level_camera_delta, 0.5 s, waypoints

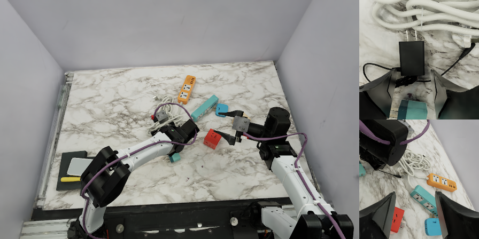R 134 677 332, -93 13 36, 25 -49 83, 62. L -70 860 333, -33 77 55, 86 0 51, 51. Camera 889, -1 89 45, 100 1 0

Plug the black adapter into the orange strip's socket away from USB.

R500500500500500500499 L495503501500499500499
